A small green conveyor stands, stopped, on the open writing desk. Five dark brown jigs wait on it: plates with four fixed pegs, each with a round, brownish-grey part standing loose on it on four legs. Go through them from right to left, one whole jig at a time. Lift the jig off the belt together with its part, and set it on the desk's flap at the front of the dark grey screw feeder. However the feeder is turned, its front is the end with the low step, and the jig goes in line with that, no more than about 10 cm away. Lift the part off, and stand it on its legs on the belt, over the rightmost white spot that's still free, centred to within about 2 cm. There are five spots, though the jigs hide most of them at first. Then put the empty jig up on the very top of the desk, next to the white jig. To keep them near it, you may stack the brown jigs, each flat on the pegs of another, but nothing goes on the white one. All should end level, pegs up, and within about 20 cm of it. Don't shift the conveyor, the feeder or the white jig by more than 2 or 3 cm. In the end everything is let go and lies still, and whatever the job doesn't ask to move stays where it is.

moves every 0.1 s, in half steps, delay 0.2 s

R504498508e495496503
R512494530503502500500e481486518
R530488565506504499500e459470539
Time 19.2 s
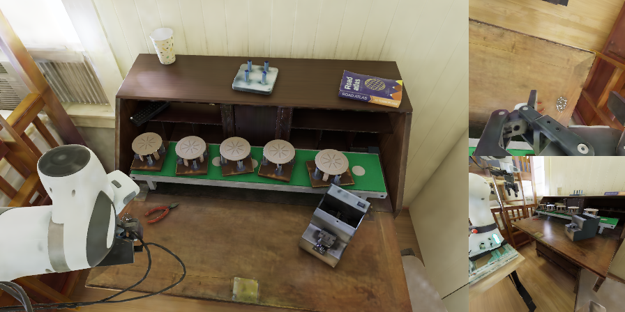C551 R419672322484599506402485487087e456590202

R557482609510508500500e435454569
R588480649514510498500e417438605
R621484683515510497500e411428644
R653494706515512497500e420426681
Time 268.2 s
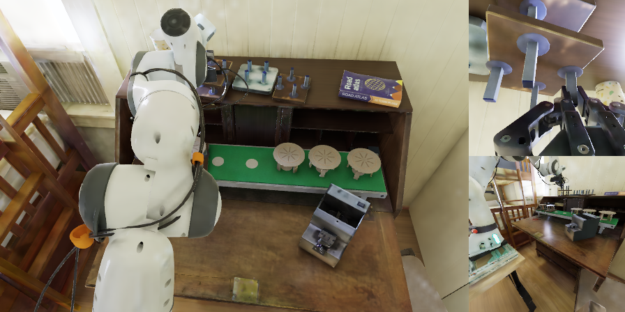C551 R461651474499574567400500498013e461607312

R500498497
R500498497
R500498497
R500498497
R500498497500500500520
R500498497500500500520
R500476484500500500520
R500472467496500502511
R502474456489508517500
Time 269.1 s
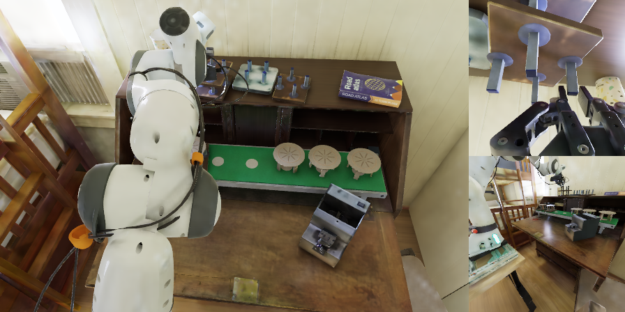C551 R461647474499573569400501498027e461606311

R499480443482514532500
R496494425475520544500
R491506409473524550500
R488522399470526550491
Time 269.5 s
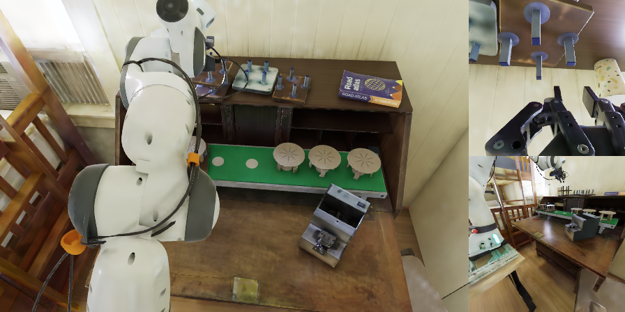C551 R462636471498572570400495503033e461601307

R487534390470528550491
R487546388471528549495
R488552386471530549500
R490560387473532547500
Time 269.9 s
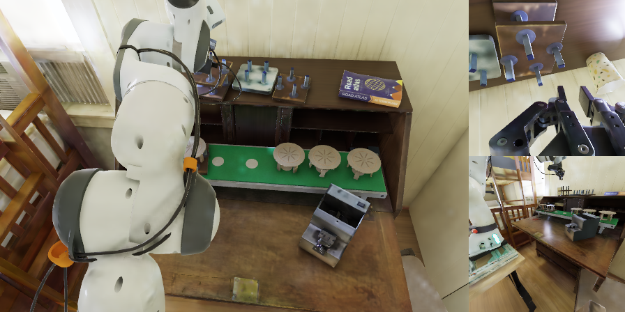C551 R463631460490575565405473517024e461594299

R489562389473532547500
R489566394474532549500
R490566397477534548500
R490568403477534548500
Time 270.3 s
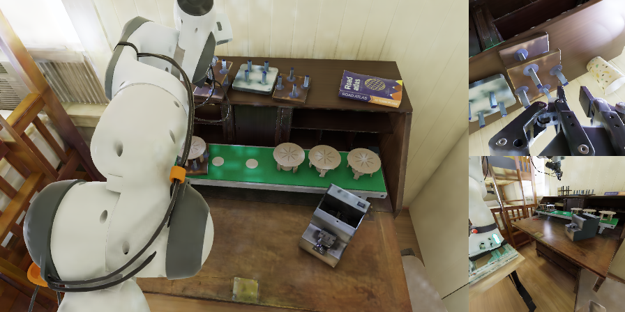C551 R464633448483577561418455535025e460587289

R491568409478534547500
R490570416481534546500
R491570421483536548500
R490572429484536549500
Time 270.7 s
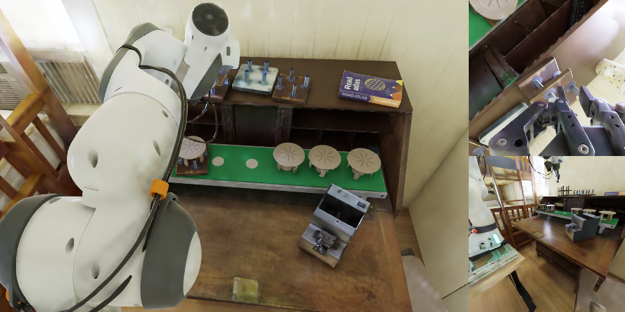C551 R465639436477578559436442552025e457582281

R493572435486536547500
R493570441487536546500
R493568448488536547500
R492566453487536548500
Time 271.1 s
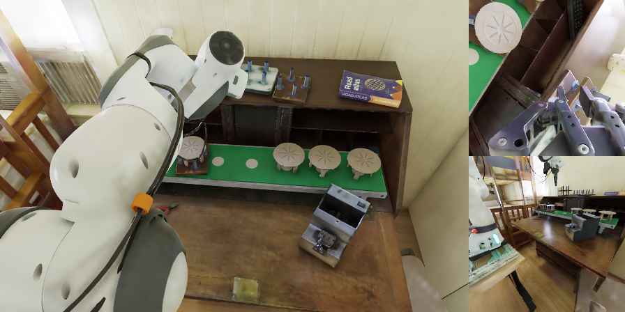C551 R467647426471576558461435565025e455579275

R491566457489534550500
R493566461489534550500
R492566465489532550500
R494566469490532551500
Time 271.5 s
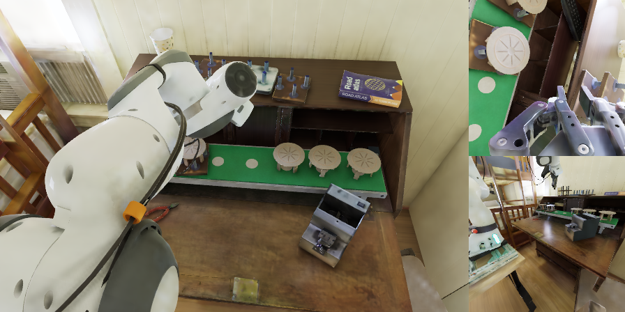C551 R468655420465572560488433573025e454578272

R491566473490532551500
R491566475492530552500
R491566480491528554500
R490568484492526555500
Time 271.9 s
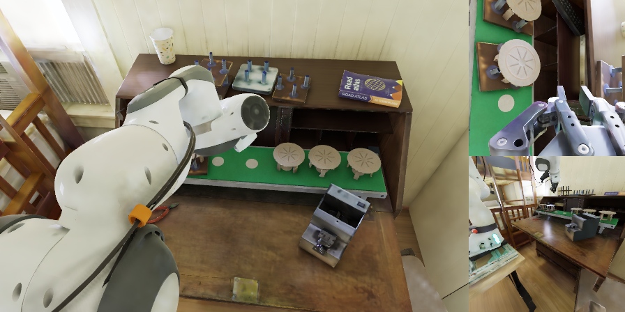C551 R470664415461566564516436575025e454578272

R489568488492524558500
R487570494496522560500
R486572499497522562500
R488572503497520562500
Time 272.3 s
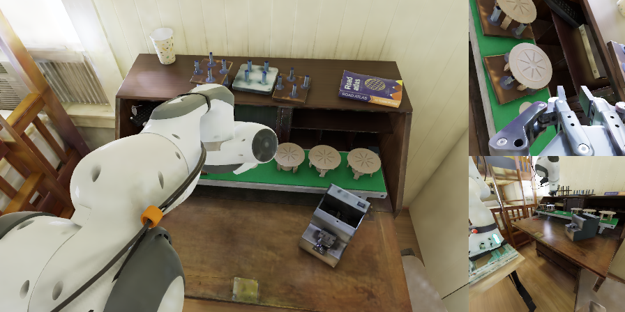C551 R473673410458560568541445573025e456579272

R488572508500518561500
R490572513502518562500
R492570517502518562500
R492568519504516559500
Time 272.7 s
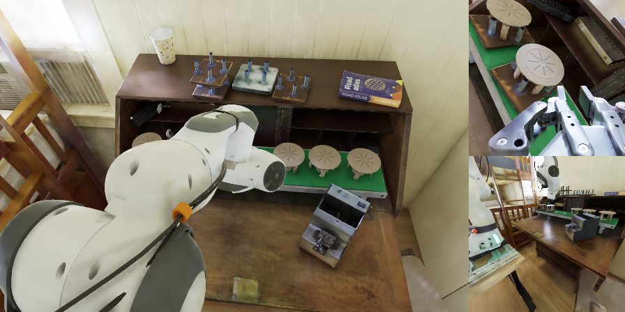C551 R474684407453551572563462568025e462581276

R491560524505514555500
R490550525506510548500
R488530528508506535500
R487520533509506530500
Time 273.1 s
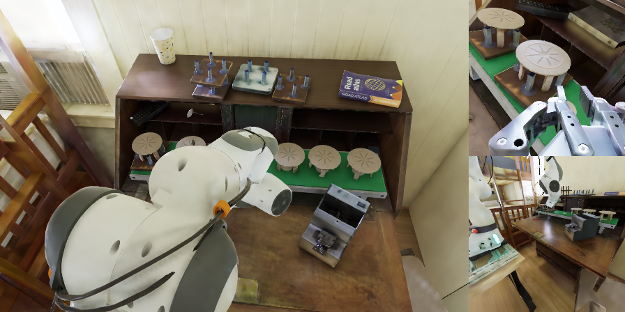C551 R475694406449540576576480562025e469585281

R489512537509506527500
R489510540509504527500
R490512538509504527500
R492512539509504527500
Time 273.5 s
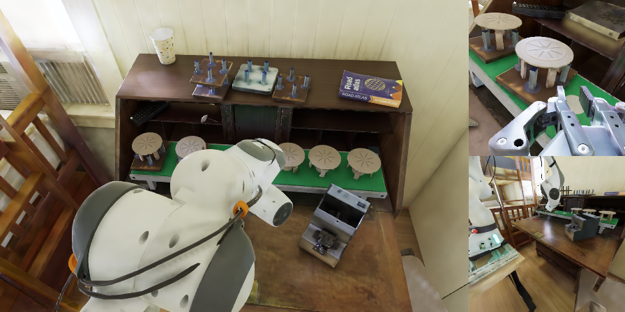C551 R474699406448536577580489559025e474588284

R493514538507506526500
R493514538507506526500
R493508538507504523500
R493500535507504521500
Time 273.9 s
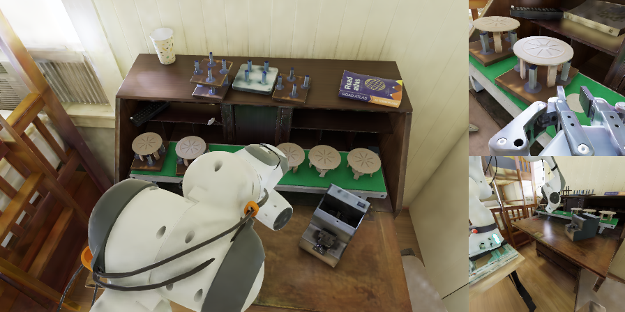C551 R474702406447532578581494558025e477590286

R494496533509502517500
R492492532508502516500
R494490531509502515500
R494492531507502513500
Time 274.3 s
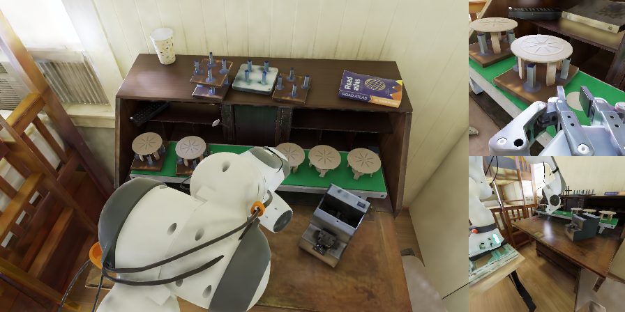C551 R474704407446530579582497557025e479592287

R494496526506502512500
R495500519504500508500
R496502512
R496500505
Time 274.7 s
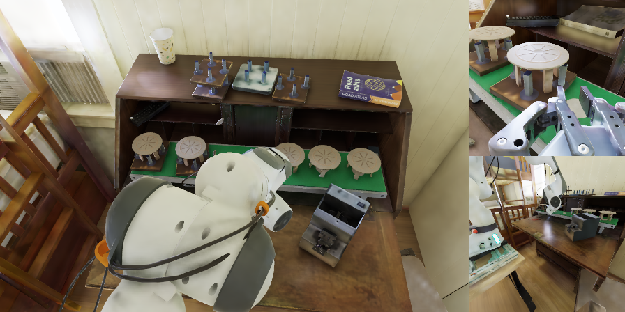C551 R474702410446526580582499557025e480593288

hold
R501496496
R501496496
R499496494
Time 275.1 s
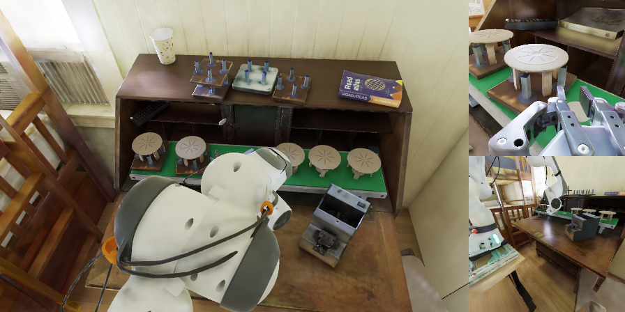C551 R473703412445524580582500557025e482595289

R499498494
R499498494
R499498494
R499498494
R499498494
R487510510
R476522524
R466528539
R464534548
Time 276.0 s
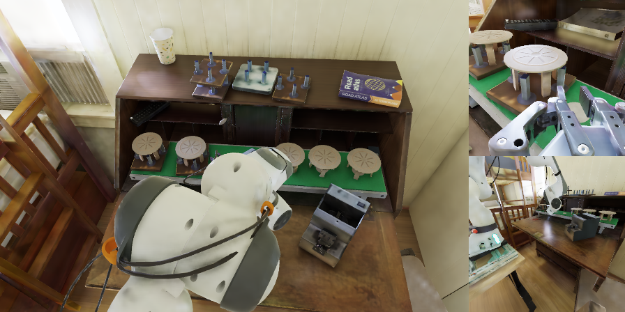C551 R473702412445524580582500557025e482595290

R474534546
R480534545
R485532542
R487530538
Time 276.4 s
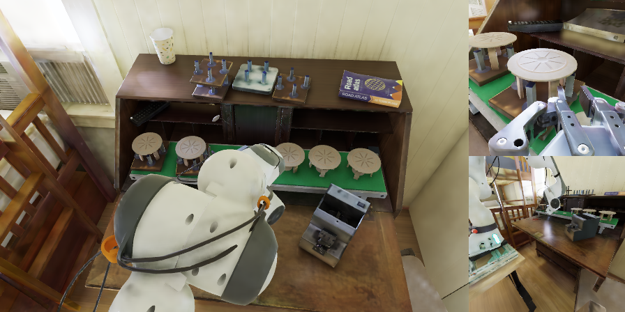C551 R468703415444523579582501558025e482596292

R489530537
R490528535
R488528534
R487528536
